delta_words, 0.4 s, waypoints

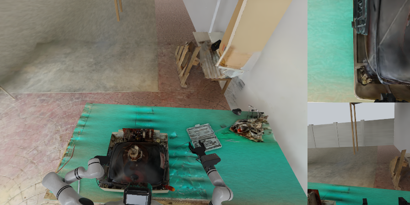R 287 949 466, -21 28 94, 98 3 21, 62. L -289 1148 275, 1 100 1, 100 -1 -5, 6. Camera 1310, 1 76 65, 100 -2 0

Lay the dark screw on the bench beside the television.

L left 51 up 2 away 2 tipaway 0 close 6
